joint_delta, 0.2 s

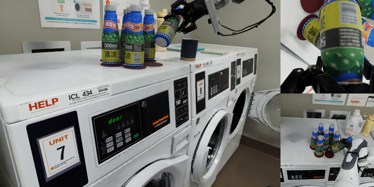R joints -27 9 -11 -93 62 117 -29, 665 -281 157, 75 40 -53, 16 65 74, 63. Camera 202 432 145, 61 -72 -33, -75 -66 5

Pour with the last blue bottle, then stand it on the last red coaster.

R537431522410448607402460
